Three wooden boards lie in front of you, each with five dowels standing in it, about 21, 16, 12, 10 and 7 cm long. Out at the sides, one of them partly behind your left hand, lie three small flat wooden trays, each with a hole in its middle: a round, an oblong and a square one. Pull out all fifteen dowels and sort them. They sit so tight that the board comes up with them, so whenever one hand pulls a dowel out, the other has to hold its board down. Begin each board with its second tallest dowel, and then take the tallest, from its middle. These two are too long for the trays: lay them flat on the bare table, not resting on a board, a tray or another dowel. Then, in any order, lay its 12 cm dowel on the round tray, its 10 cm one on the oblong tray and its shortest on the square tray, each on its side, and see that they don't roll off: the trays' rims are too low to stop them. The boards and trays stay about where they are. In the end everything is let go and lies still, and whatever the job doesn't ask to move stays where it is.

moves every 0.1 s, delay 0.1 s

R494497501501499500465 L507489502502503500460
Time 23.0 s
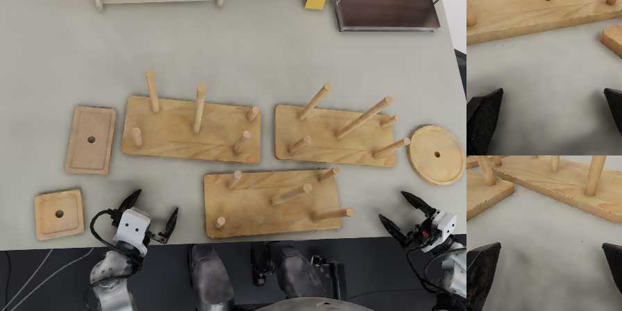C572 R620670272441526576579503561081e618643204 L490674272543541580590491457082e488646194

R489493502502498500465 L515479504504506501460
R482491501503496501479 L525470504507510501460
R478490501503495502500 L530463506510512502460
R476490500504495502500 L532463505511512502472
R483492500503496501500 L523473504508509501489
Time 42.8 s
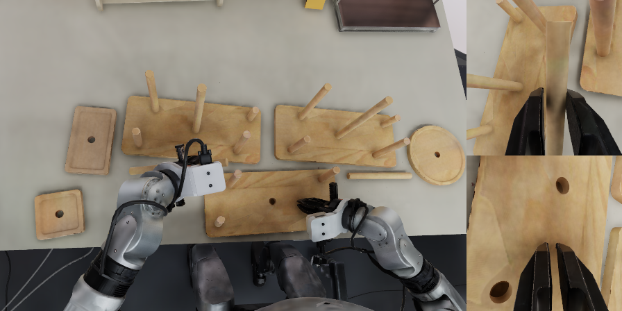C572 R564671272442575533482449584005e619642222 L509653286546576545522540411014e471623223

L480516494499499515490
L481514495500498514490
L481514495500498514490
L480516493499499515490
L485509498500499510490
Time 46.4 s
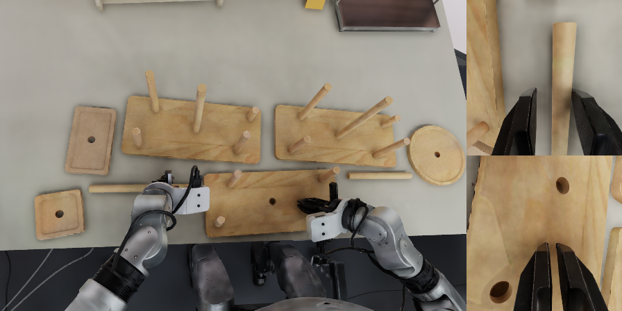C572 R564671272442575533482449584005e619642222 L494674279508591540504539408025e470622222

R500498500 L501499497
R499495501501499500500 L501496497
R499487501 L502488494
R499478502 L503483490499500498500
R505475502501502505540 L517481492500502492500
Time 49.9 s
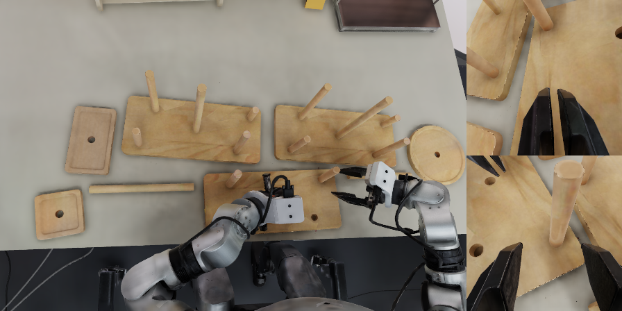C572 R583663282426560530537500593046e621640224 L555667276571560537518536408004e487646233

R498491508505501501500 L507498496
R498491508505501501500 L507498495
R498491508505501501500 L507498495
R499492506504501501500 L505498496
R499495504503500500500 L503498498
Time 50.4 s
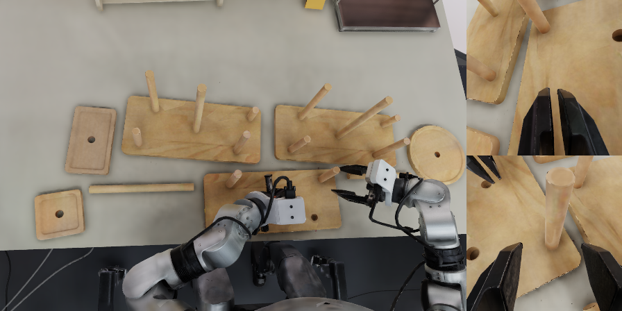C572 R583662284426559532538499592046e621640225 L557667275571560537517536408004e488646233

R499497502 L502499499
hold
hold
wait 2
R493505503500500500495 L500507500500499500500
R487510505500500501495 L500513500
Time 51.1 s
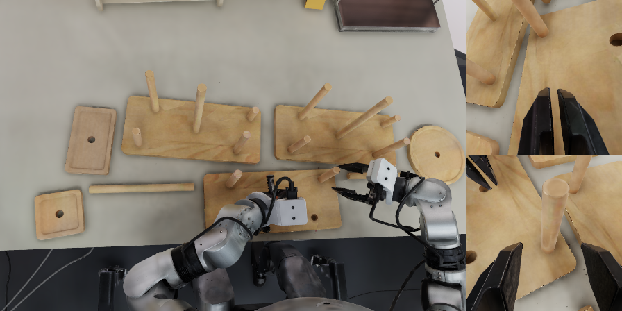C572 R582661285425558533538497592045e620640225 L557667275572559536517536408004e488646234

R486511505499500500486 L498517500499498500500
R490511504498501499489 L498516500
R494508502499501499486 L495519497496498503500
R496506501499501500491 L492521494493498505500
R499504501499500500473 L492518494494498504500
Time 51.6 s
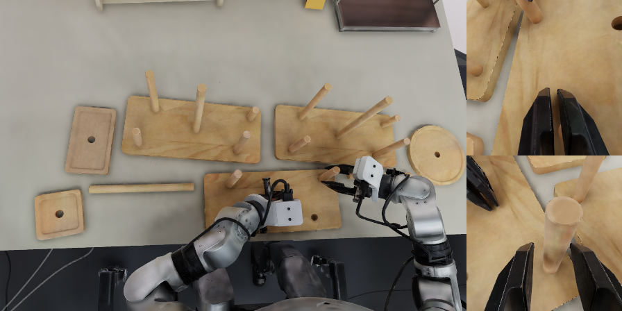C572 R577664286425557533538497592026e618642227 L557672275571560537518535408004e488647232

R500504500499500500477 L492516494494499504500
R500503499499500499486 L493515495494499504500
R500503499499500499486 L493515495494499504500
R500503498499500499486 L492515495494498504500
R497496501501499501490 L485527489489497508500
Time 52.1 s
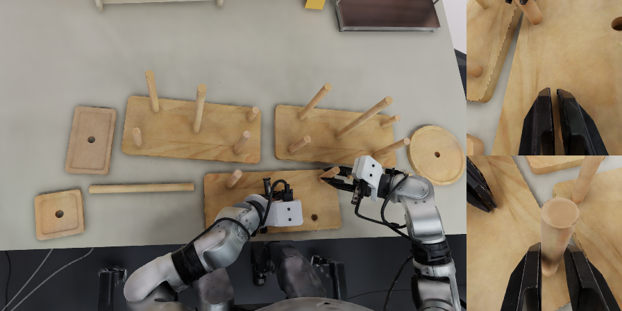C572 R576664287425557533538497592015e618642228 L557672275571559537518535408003e488647231

R495490503504498502490 L478540484484496511500
R494488503504498502490 L477542483484495512500
R496478503504498502490 L479538484485496511500
R496467503504498502490 L479538485485496511505
R496461503504498503490 L479537485485496511505
R496463504504498503490 L479537485485496511500
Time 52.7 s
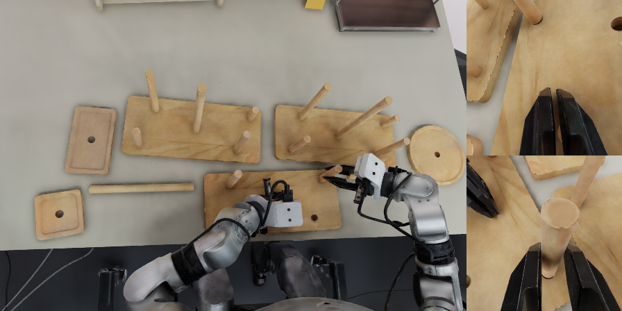C572 R576658287424556534537495593015e618641229 L557672274571559537518536408002e488647231

R500485500 L486525491490497508500
R501492500 L493512496495498504500
R501496500 L494510497496499503500
R500496501 L496497498498499500500
R499496501500500501490 L499484500500499498500
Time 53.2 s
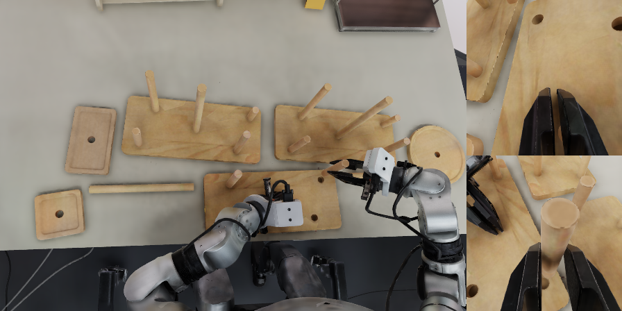C572 R575652288423554534537495593015e619639231 L557672274571560537518535408003e488647232

R498495501 L502472502502499496500
R499496501500500502490 L504471504504499495500
R489490504498500509490 L503470509504498493500
R479483508495500516490 L501468513503495491500
R473478510492500520490 L499464517503494489540
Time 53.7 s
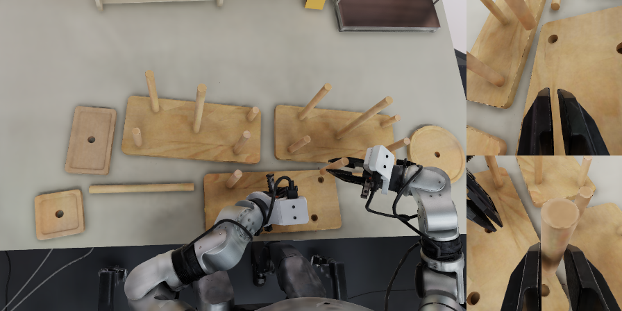C572 R572650289419549533537498593015e617639233 L557662276573555541522537410004e489647233

R473478509490500521490 L496464518503493488540
R474477510490500521490 L490463520503492488527
R475476511490500521490 L487461519503492488508
R477474514490500520490 L481463520503492489500
R477474516490500520490 L477466521502492489500
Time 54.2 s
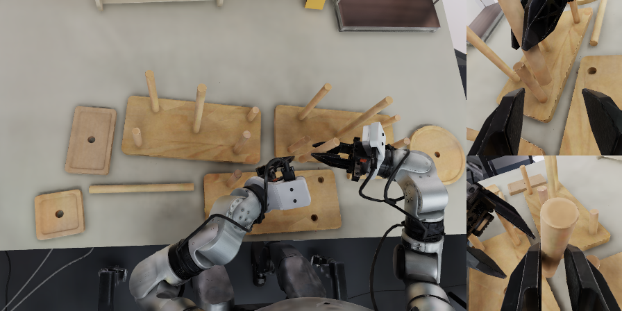C572 R560639294407526528533521592015e609641241 L555646284576540551538537415045e490647235

R477473517490500520490 L472469521502491489500
R477472517490499521490 L469470521502490489500
R478472516490499520490 L468471517502490489500
R478472516490499520490 L468473514501490489500
R486483509493499513490 L478484508500493492500
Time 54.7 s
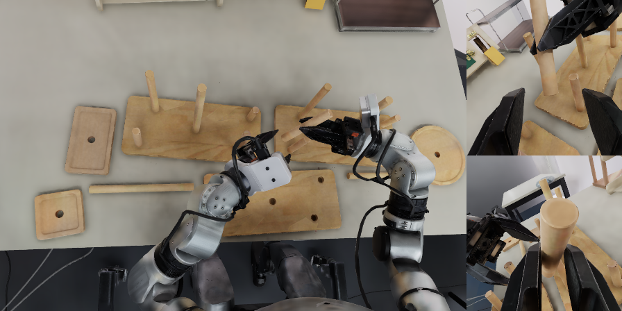C572 R550627302404500526524542588015e600639249 L544633293574525563555532423045e489646235

R493492503496499506490 L489494504499497496500
R497497499 L497500501
R496497498 L498501501
R496497498
R496497498
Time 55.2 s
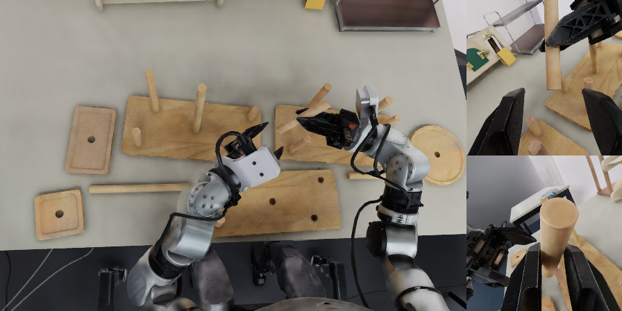C572 R549625304404493527521548585015e596638251 L540630294572522566559530425045e489646235

R496498498
R497499499
hold
hold
hold
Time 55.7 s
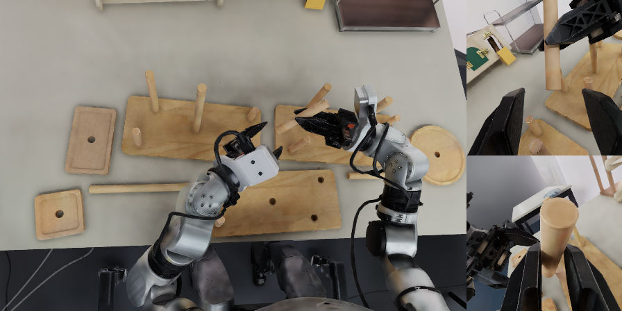C572 R548624304404493526520548585015e596638251 L540630294572522566559529425045e489646235

hold
L507502507500500500495
L514504515500499499495
L517505516500499500487
L515507514500499501489
L510505508500500501486
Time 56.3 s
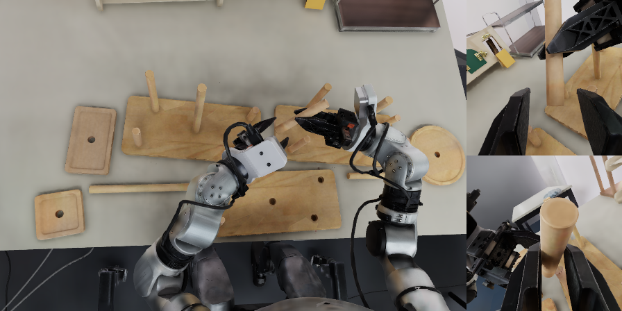C572 R548624304404493526519548586015e596638251 L544631298572521566560528425034e492646238

L507503505501500501491
L503501503501500501473
L503499501501500500477
L503499500500500500487
L502499500501500500487
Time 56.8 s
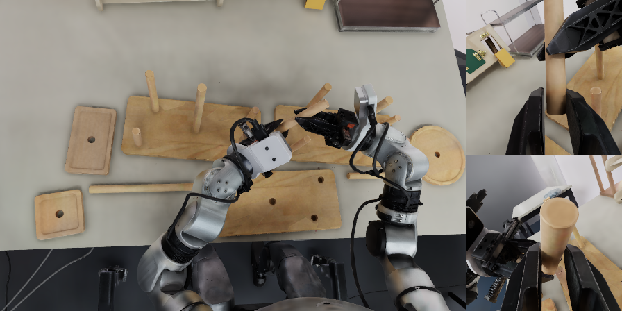C572 R548624304404493526520548586015e596638251 L546632300572522566560529425014e493646239

L502499500501500500487
R500499499500500500532 L502499500
R500500499500500500532 L502499500
R500500499500500500525 L498497502
R501500500500500500506 L494495504
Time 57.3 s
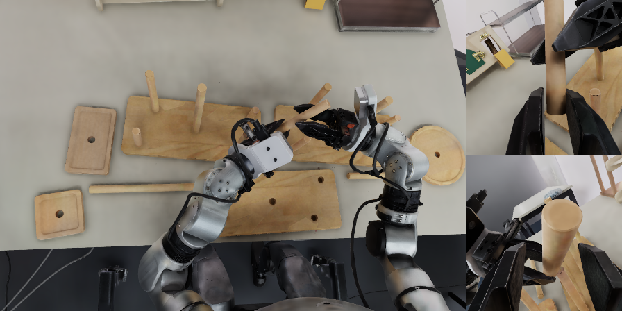C572 R548624304404493526519548586043e596638251 L546632300572521566560529425014e493646240

L482488510499498501490
L472482515497496502490
L467479517496495502490
L477488511496496500490
L475489510496494500490
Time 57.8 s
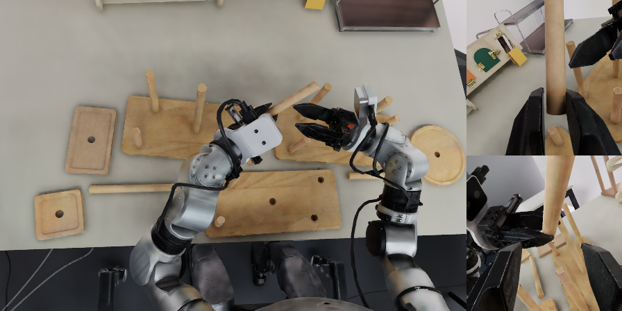C572 R548624304404493525519548586046e596638251 L538625305569524569562531428014e490640243

L470486510496493501490
L463481513496491502490
L474488509496493500490
L473489507496493500490
L468488507495492501490
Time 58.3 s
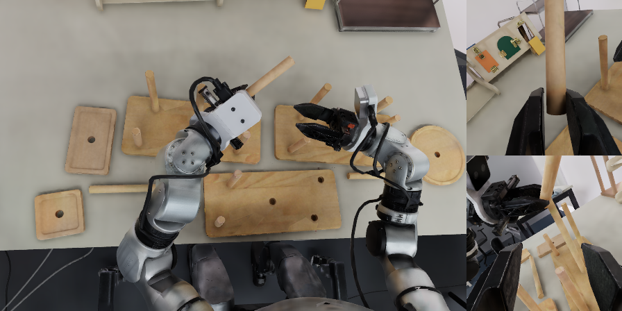C572 R548624304404493525519548586046e596637251 L527619310561529574568529433014e486633246

L460484508495490501490
L472490505496493500490
L470495503496492500490
L465497503495491500490
L456495504495489500490
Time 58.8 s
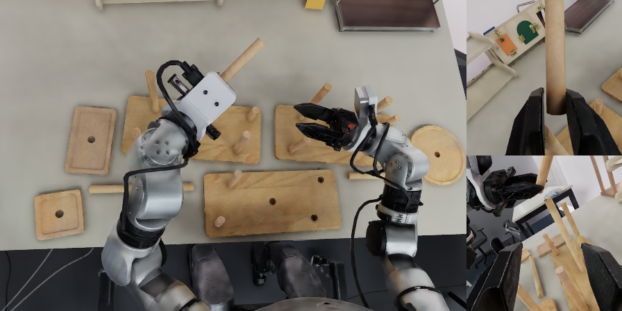C572 R548624304404493526519548586046e596637251 L514616312551535579575528439014e483627246

L470496503496492500490
L470503502496492500490
L467510501494490501490
L458516500492488502490
L470510500495492501490
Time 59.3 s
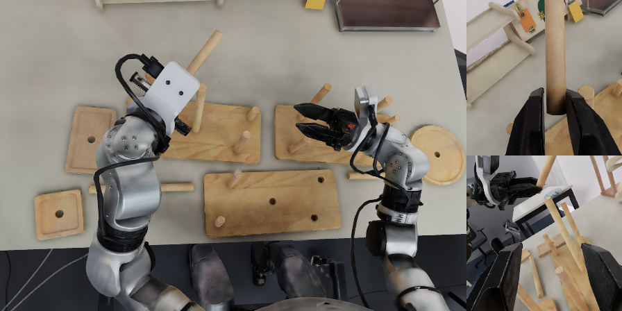C572 R548624304404493526519548586046e596637251 L500618313539543581582524448014e479624243

L471514499495492501490
L469518498494491502490
L462521496492488503490
L473512497495492502490
L473513496495492501490
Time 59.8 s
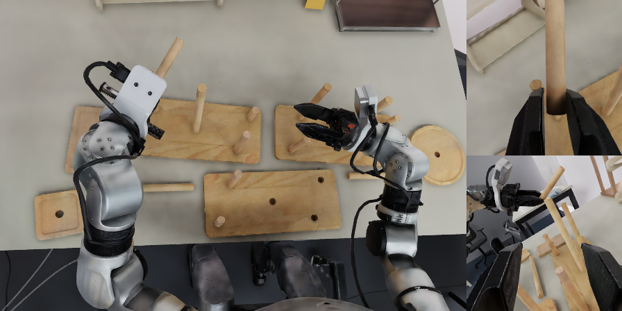C572 R548624304404493526519548586046e596637251 L487626313528552581587522456014e477623240

L468517494494490502490
L461521492492488503490
L471512494495491502490
L473514494495491502490
L471520492493491502490
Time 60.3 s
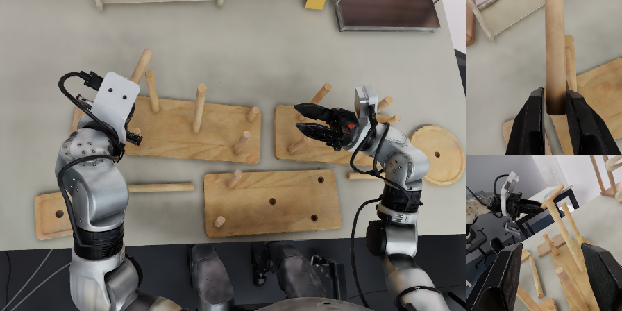C572 R548624304404493526519548586046e596637251 L477634311517561578591520465014e475623237

L465525489491489503490
L474516492494492503490
L476518491494492503490
L474523489493491503490
L470529486491489503490
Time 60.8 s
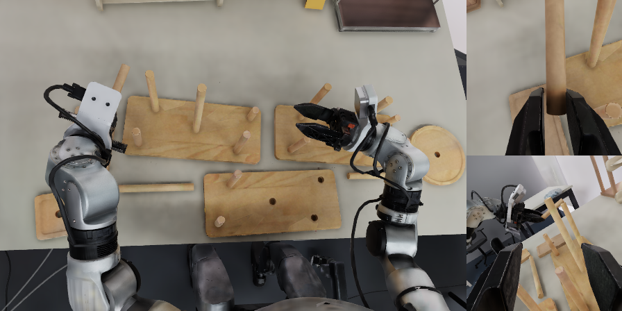C572 R548624304404493526519548586046e596637251 L467643308506569572594519473014e475624236

L479519491494492502490
L480520490494492502490
L477524486493491503490
L474527484492490503490
L479519488494492502490
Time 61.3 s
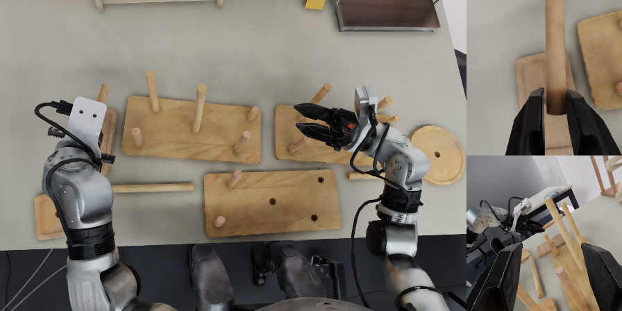C572 R548624304404493526519548586046e596637251 L458655303496577564597520483014e475626234

L482515489495493502490
L484514489495493502490
L485513489495494502490
L486511490496495502490
L488509491496495502490
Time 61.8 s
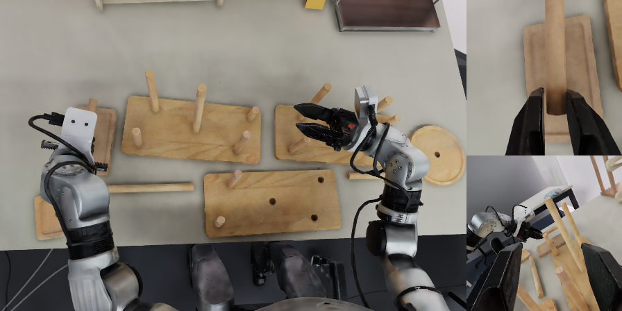C572 R548624304404493526519548586046e596637251 L453662299489582557597520489014e475628234

L490507492497496502490
L490506493497496502490
L490505493498497501490
L490506493498497501490
L492504494498497501490
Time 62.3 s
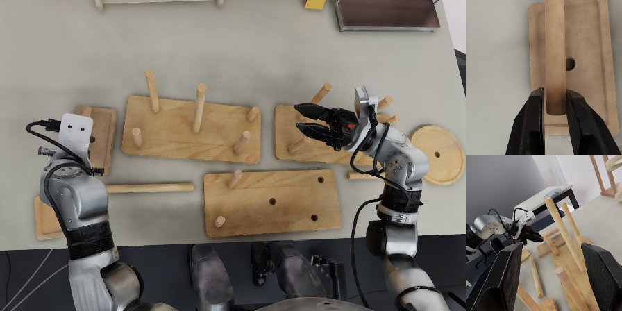C572 R548624304404493526519548586046e596637251 L450666297486584553597521492014e475628234

L493502495498497501490
L494500496
L495499497
L495499498
L496498498
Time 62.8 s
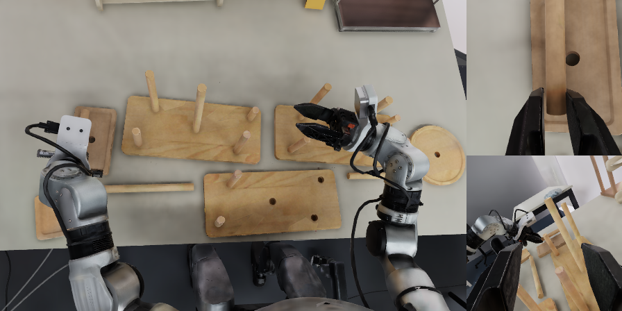C572 R548624304404493526519548586046e596637251 L449667296485584552598521494014e476628234

L496498498
L498498499
L498498499
L499499499
L499499500
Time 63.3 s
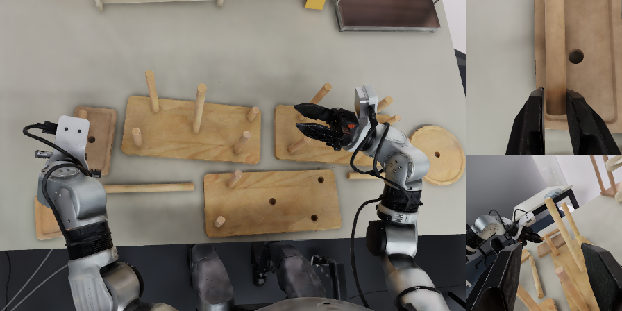C572 R548624304404493526519548586046e596637251 L449667296484584551597522494014e475628234

hold
hold
hold
hold
L498505500
L496511500
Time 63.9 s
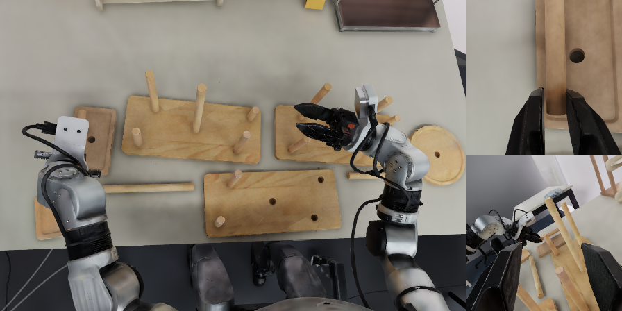C572 R548624304404493526519548586046e596637251 L448667296484584551597522495014e475628234

L496514500
L498515500
L499511500
L500508499
L501505500499500501514
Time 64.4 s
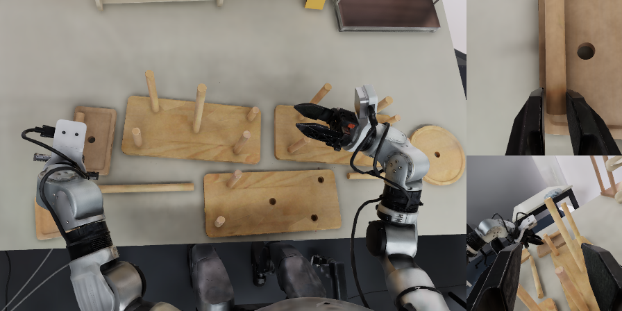C572 R548624304404493526519548586046e596637251 L447670296484584552597522495014e476629235

L502505500
L502504499499501500505
L502502499
L502499500
L502495500
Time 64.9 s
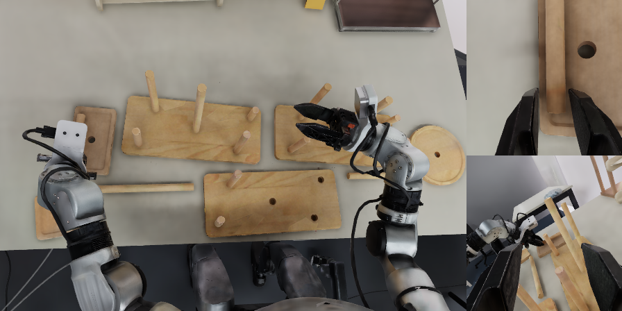C572 R548624304404493526519548586046e596638251 L447671296483584551597522495022e476629234

L504487500
L507481500
R500507494501500497462 L517484499503505496500
R501514489501499495462 L526490499506510493500
R500520482501498492476 L534493497508515490500
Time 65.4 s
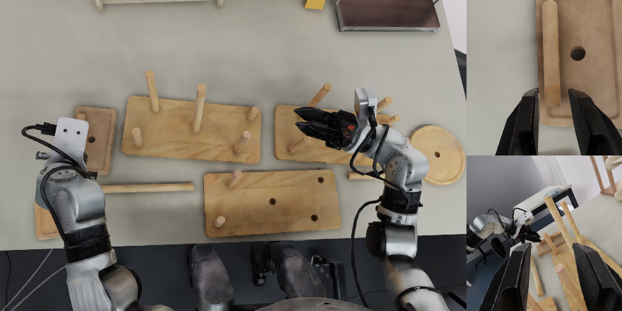C572 R548626303404494526520548586022e597639250 L449666295486584552597522492022e475628232

R499522480502497491495 L539490498509517489500
R499523478502497491500 L542491496510518489524
R500523478502497491500 L544493493511518488524
R499514485501498494500 L530493496508512491513
R499514485501498494500 L530492495508511491500
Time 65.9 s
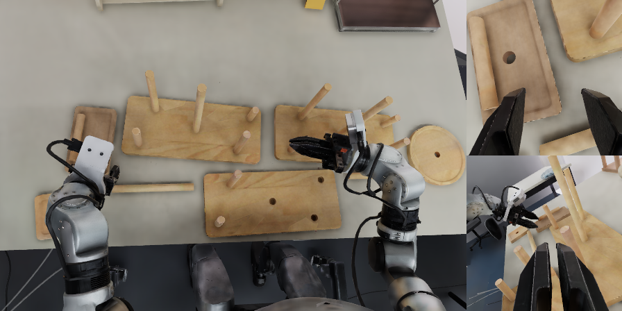C572 R549635294403505522522545587005e600644244 L465666290511579560595509470045e473632221

R498518483501498493500 L532494490508512491500
R499516486501499493500 L528496490507511492500
R497516487501499493500 L529492490508511492500
R495519485501499493500 L532493486508512491500
R496519486500499494500 L530495485507511492500
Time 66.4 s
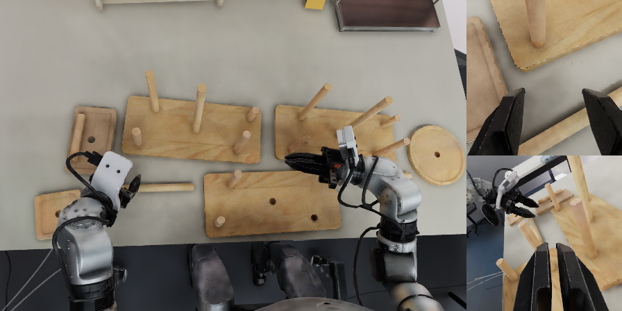C572 R548642288403514520524542588005e601646239 L476666285530572563589502455045e474635214

R494518487501499494500 L530493485508511492500
R492519487501498494500 L532494482507511492500
R491519488501498494500 L531495481506511492500
R490519487500498494500 L531495480507511492500
R490520487500499494500 L533496477507511491500
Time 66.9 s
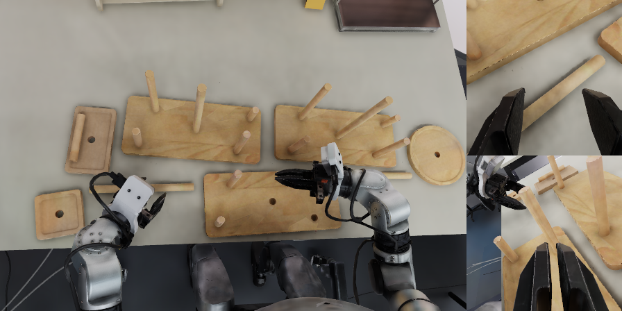C572 R545651282404523517525540588005e602649235 L489665277548563561580497441045e477638204

R490520486500499494500 L534497475506511491500
R490519486501498494500 L534496476506511492500
R491518486501498494500 L534497476506511492500
R492516487500498494500 L533498477505510493500
R494511490500499496500 L524499483503507495500
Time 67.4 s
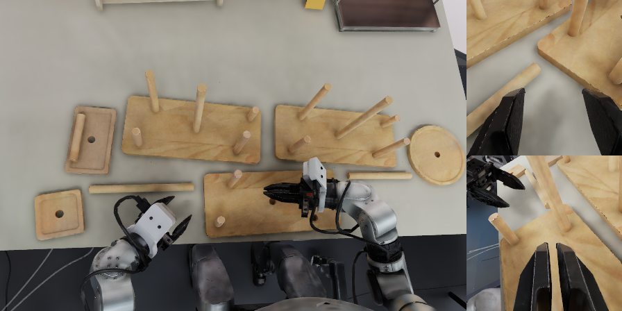C572 R541659276406532514527538589005e601651231 L503665266564552557569494428045e482640195

R494509492 L520499486502506496500
R495509492500500498500 L519499487502505495500
R495508493500500497500 L518500487501504495500
R496506494 L516500488501503496500
R497505495500499498500 L513500490500503497500
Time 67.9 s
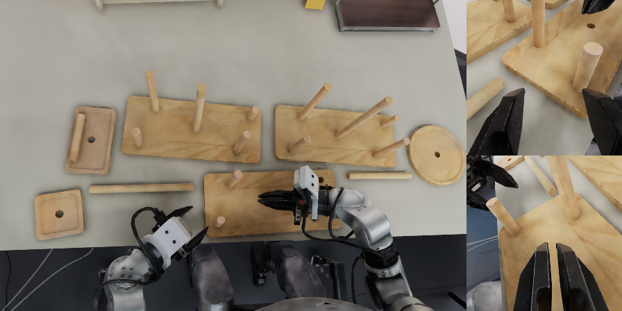C572 R540663273408536513527537589005e601652229 L511664261571546554563494422045e485641191

R497505495 L511500491500502497500
R497504496 L510500491500502497500
R497504496 L510500491500502496500
R497504496500500499500 L510500492500502496500
R497503497 L509500493500501497500
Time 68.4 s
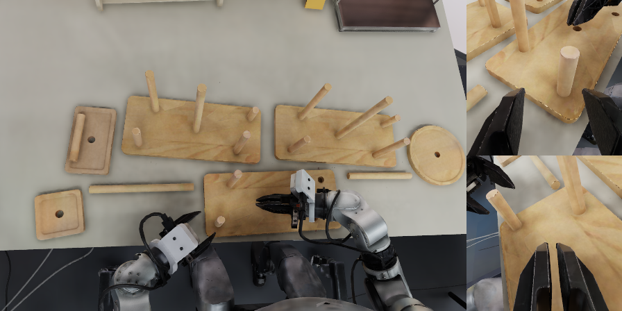C572 R539665271408538512527536589005e601652229 L514664259573544552560495420045e486641190

R498502498 L507500494
R499501498 L504500495
R499501499 L503500496
L502501496
L502501496
L502501496
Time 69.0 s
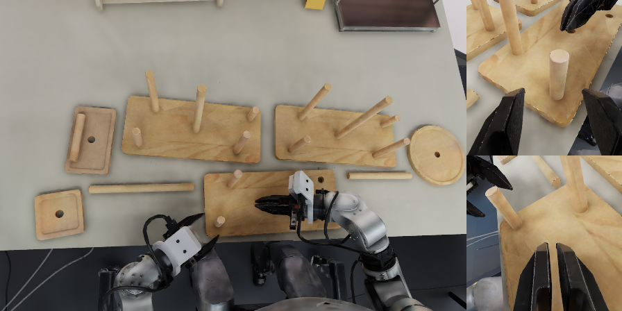C572 R539666271409539512527536589005e601652228 L516664258574543551559495419045e486641189

L502500498
L502499499
hold
hold
hold
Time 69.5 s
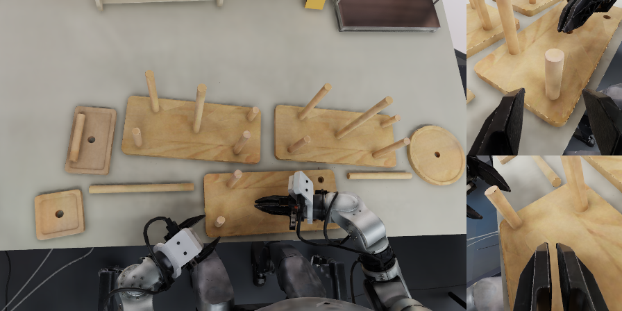C572 R538666271409539512527536589005e600653228 L516664257575542551559494419045e487641188

hold
R499506499 L506503505500501499495
R499512499 L513506510500501499495
R500516500499501498500 L514508510500500500486
R502516500 L511509507499500501489
R506518500497502495500 L507506505500500501486
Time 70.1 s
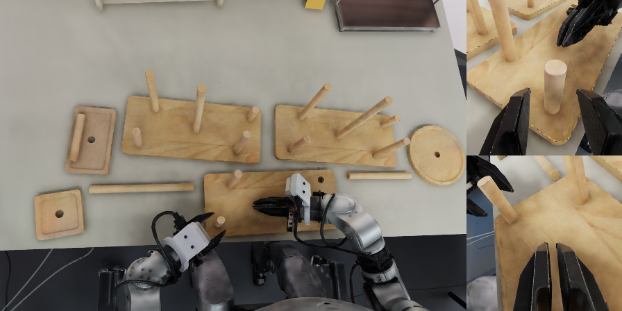C572 R538669270409539513528536589005e600653227 L520666259576541551558492419034e487643191

R510521500496503493500 L504503504500501501491
R508518499496502494500 L501503502500500501473
R507516498496502495500 L500502501500500501477
R508515499496503495500 L500502499500501501486
R508515499495503494500 L500502499500501501487
